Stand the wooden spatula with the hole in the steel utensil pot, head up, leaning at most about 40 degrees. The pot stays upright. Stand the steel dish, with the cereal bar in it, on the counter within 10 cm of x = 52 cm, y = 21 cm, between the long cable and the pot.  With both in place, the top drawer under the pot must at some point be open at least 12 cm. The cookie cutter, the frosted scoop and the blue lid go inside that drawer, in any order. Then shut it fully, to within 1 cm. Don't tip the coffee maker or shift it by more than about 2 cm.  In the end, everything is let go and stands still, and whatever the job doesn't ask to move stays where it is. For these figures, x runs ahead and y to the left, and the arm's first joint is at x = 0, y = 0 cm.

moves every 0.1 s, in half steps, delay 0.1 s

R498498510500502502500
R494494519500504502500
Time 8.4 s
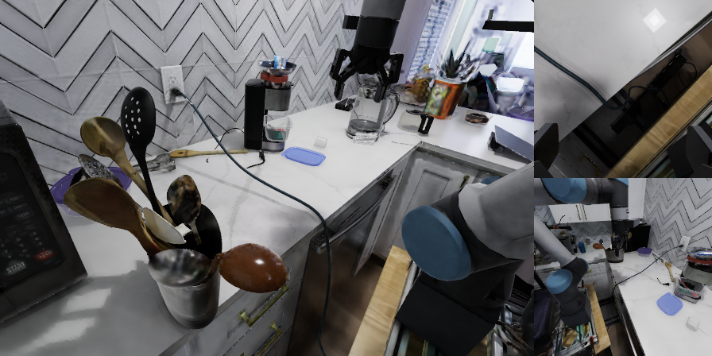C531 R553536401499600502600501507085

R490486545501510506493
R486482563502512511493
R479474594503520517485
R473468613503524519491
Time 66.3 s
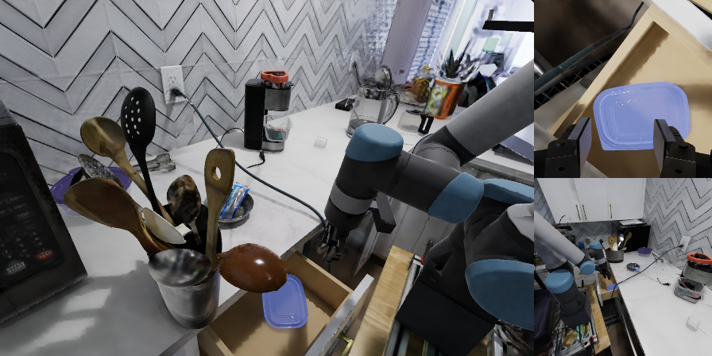C531 R544607363495599515486514402043

R528462646498510498510
R521466650498506498505
R514470653499506496509
R514472653499506496505
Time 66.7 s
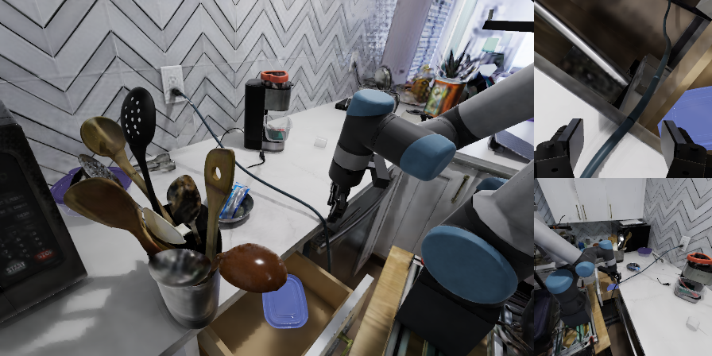C531 R548601389498599514482514403053

R512472653499508496509
R514472653499508496500
R514472653499508496508
R516476654499506496500
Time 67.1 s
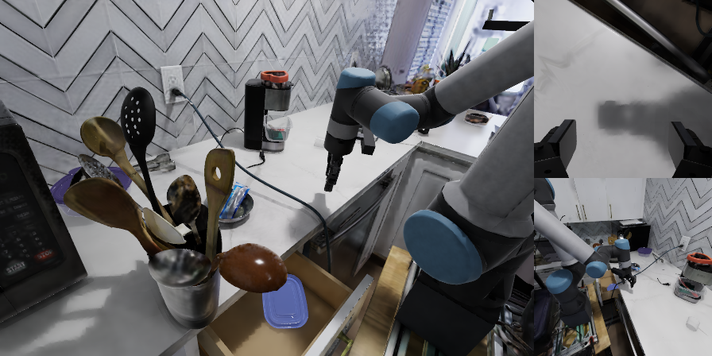C531 R551596417502599514477514404063

R516478654496506497506
R518480654496508499500
R518484654494508499505
R520488654494508499500
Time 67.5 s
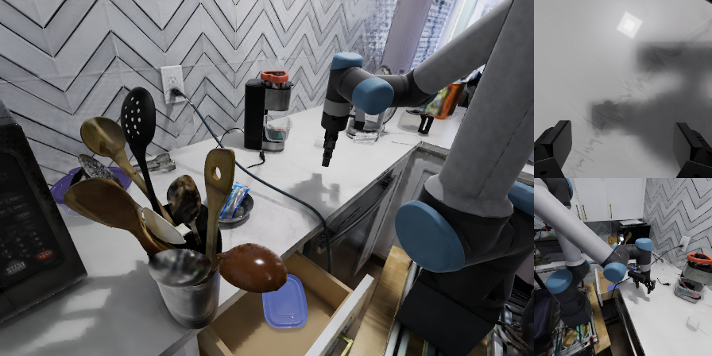C531 R554592444503599512473512404068

R520490654494508501500
R522490655493508503500
R521494652491508502500
R522498655491508502500
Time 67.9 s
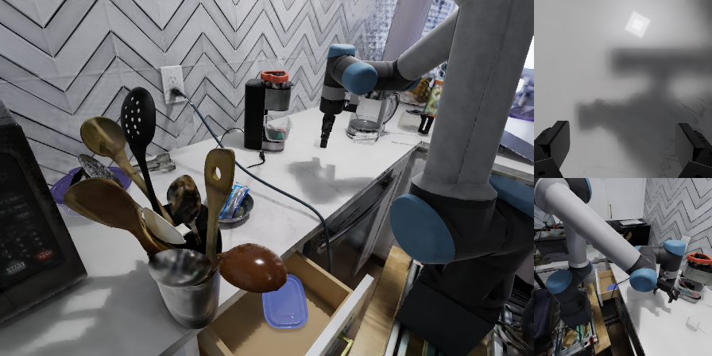C531 R557589472503600507469508405071

R523500651491508504500
R524502647491508504500
R520502624491506504500
R515504605493506503500
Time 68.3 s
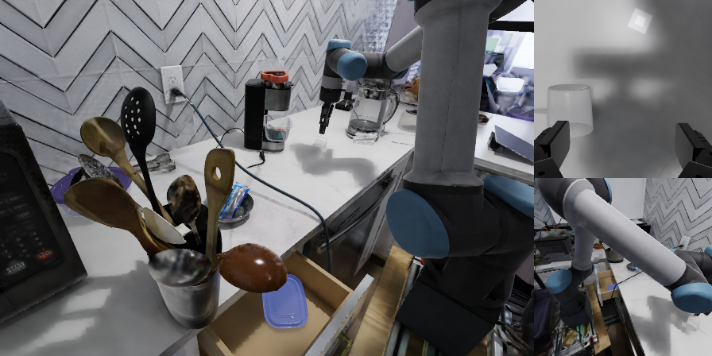C531 R561588498501600502464502407071

R512504569495504503500
R507506548
R504506521
R502506511
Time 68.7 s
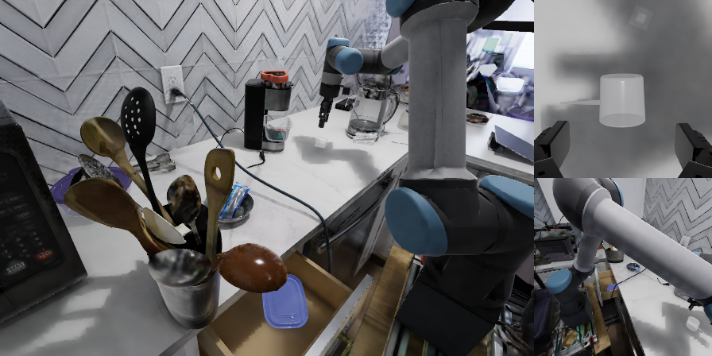C531 R562588508500600500463500407071

R504506503
R504506503
R502504502
hold
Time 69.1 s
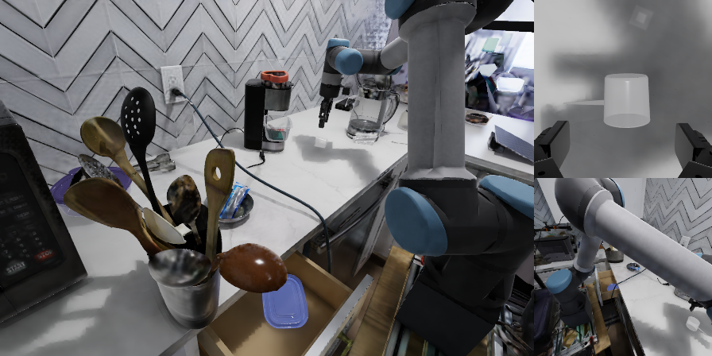C531 R563589508500600500463500407071

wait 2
R502508498
R505518497
R510540492
R512558488500496500500
R512566488
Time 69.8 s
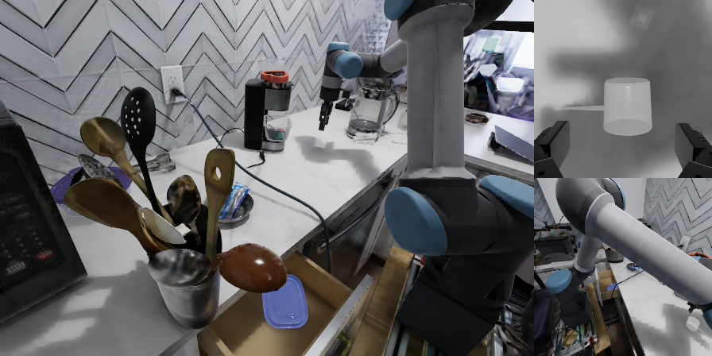C531 R564594508500600500463500407071

R508564491
R505558495
R503554494
R501542496
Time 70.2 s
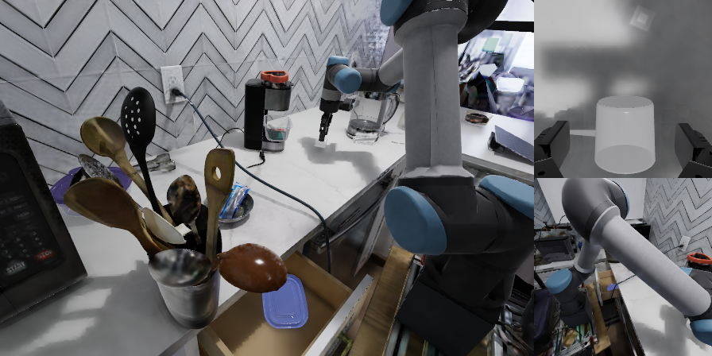C531 R565605507500600501464500407071

R501534496
R501518496498500500460
R499510494498500500460
R499504496498500500460
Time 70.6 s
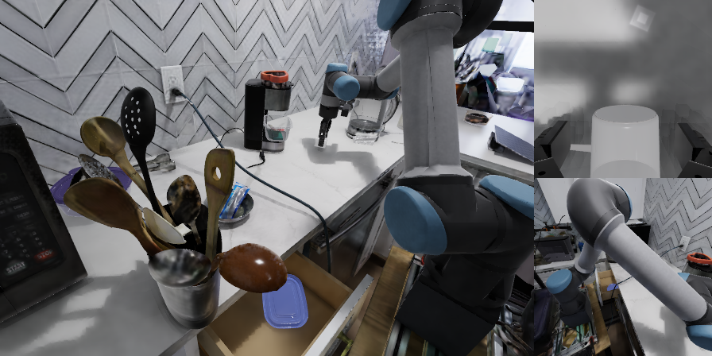C531 R565608507500600500464500407056

R498504498500500500460
R498502498500500500460
R499504496500500500460
R499502496500500500460
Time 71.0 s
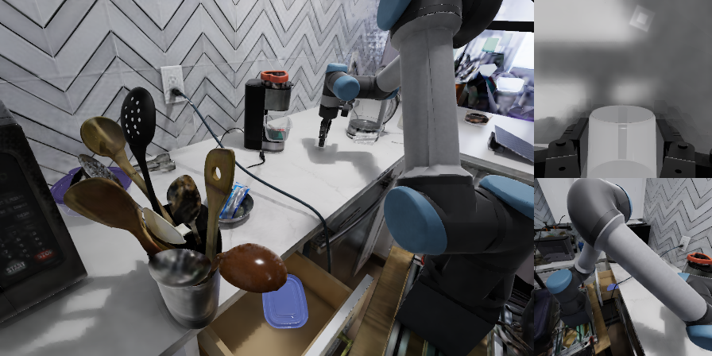C531 R565609507500600500464500407042

R499502496
R499502496
R499502496
R499502496
R499502496
R499502496
R499502496
R499502496
R499502496
R499502496
R499502496
R499502496
R499502496
R499502496
R499502496
R499502496
R499502496
R499492494
R502480490
R502454480
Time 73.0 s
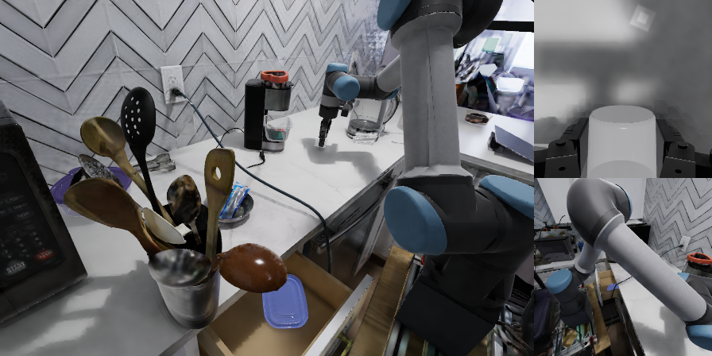C531 R565608507500600500464500407042

R503432474
R499434451498504500490
R496448434498508500490
R489470396498516500490
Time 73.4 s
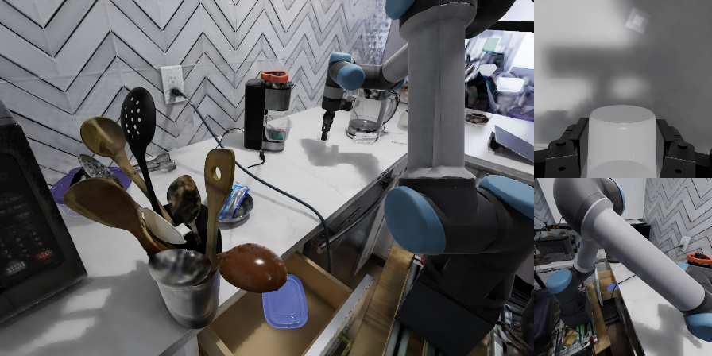C531 R565598499500600499462499408042

R482478377500518500490
R478486354500522500490
R477484351500522500490
R478484345500524502490
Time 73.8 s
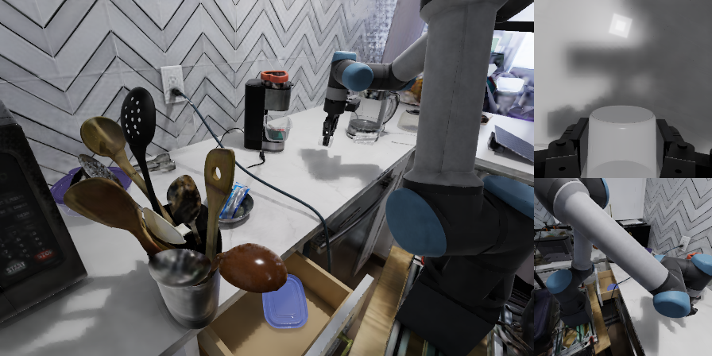C531 R563596475500600498450498413042

R475486347500522502490
R478486345500522502490
R475486347498522500490
R478486345498524500490
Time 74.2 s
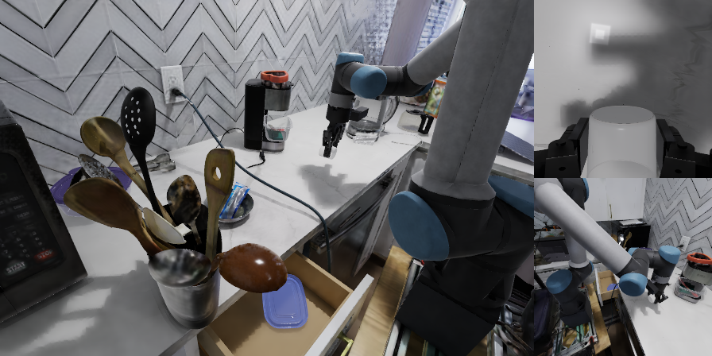C531 R559594447499600496438496422042

R475488347498524500490
R476492345500522502490
R476494345498522502490
R474500345497520504490
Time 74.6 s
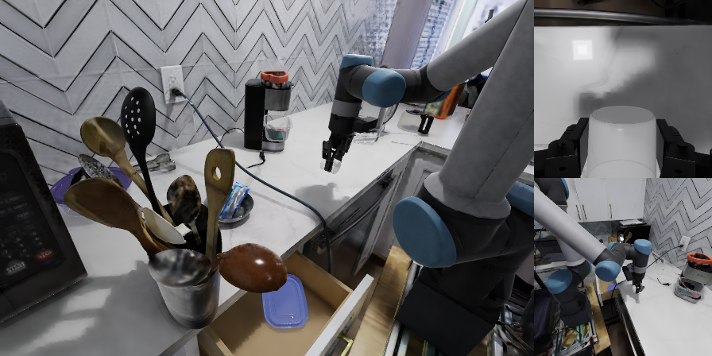C531 R555593419498600495427495432042

R472506344495520503490
R468516346495516507490
R465520347495516507490
R461530350492512509490
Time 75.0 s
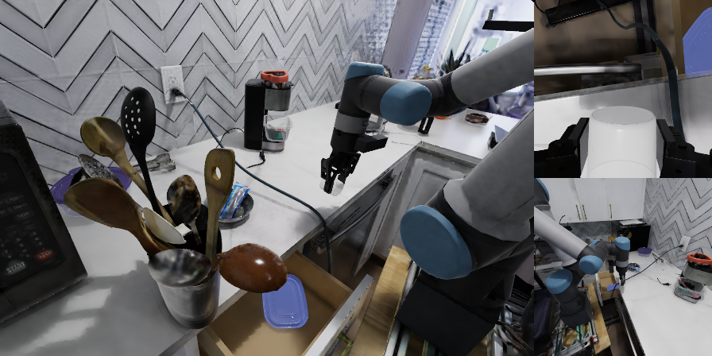C531 R549595391494599492420490441042

R459536350492512511490
R457542358490508512490
R458544362490508512490
R462542387492504511490
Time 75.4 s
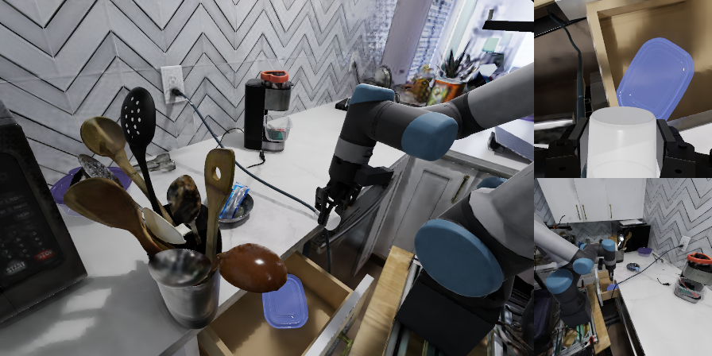C531 R541602365486598487417481447042

R469540405492504509490
R479528437495502507490
R488518455495502505490
R496508479
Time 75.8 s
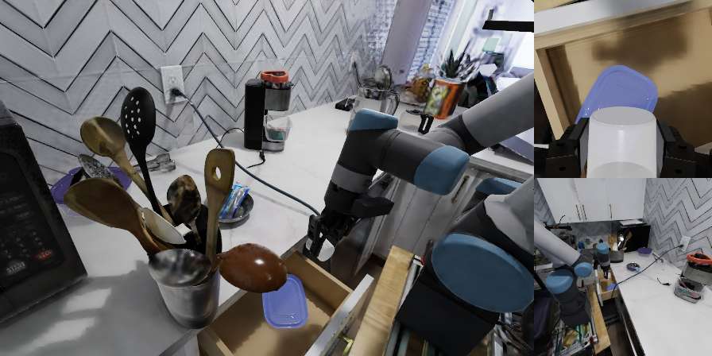C531 R537608352481597483417475450042

R500504490
R501502496
R503500496
hold
hold
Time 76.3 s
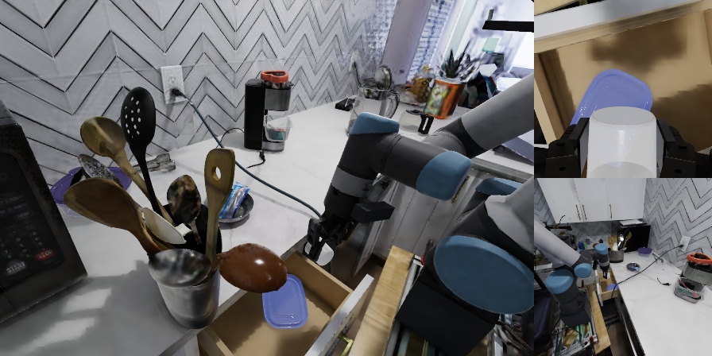C531 R537608351481597483417474450042

hold
hold
R495506493502498500490
R490514488
R478532474502496498490
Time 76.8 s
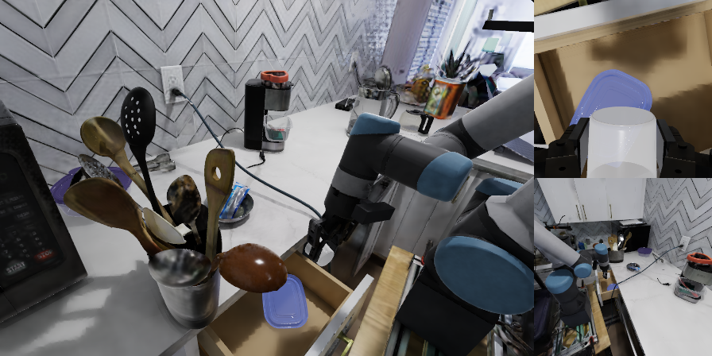C531 R536609350480597483418475449042

R472544462500496498490
R463560448502494498490
R457566445502494500490
R454570443502492500490
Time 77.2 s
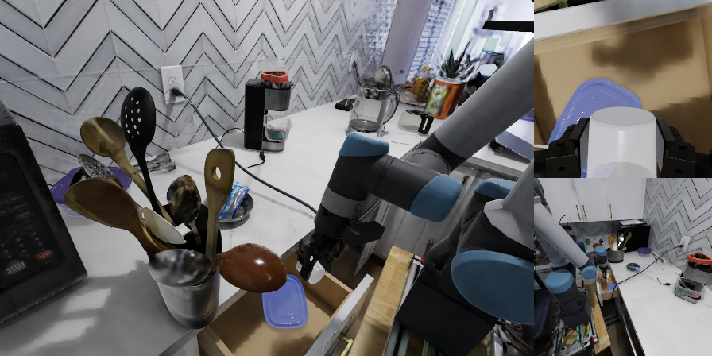C531 R530619342481597484419476446042

R452570442502492500490
R453570445502492498490
R455572447502494498490
R459572456503494494490
